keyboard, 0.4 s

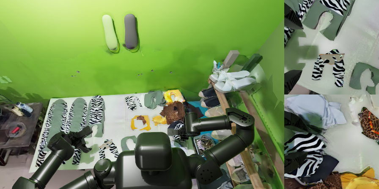R 287 1184 367, 1 99 16, 6 -16 99, 51. L -388 1121 298, 23 97 13, 52 0 -85, 94. Camera 1233, -1 84 54, 100 1 0

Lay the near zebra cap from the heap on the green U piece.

R> r7 s1 k1 x15
